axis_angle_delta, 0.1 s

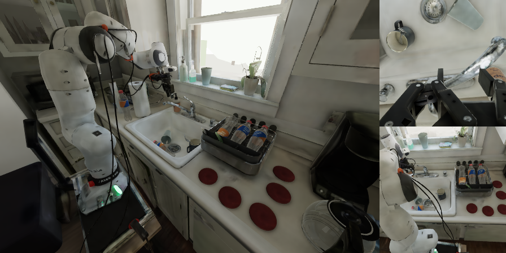R 558 208 218, 11 -13 -99, 13 98 -11, 51. Camera 0 -594 563, 58 61 -54, 73 -69 0

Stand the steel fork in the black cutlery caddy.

position: -1.3 -3.3 -1.4; rotation: -0.18 0.03 0.98 20.7; gripper: 5.2
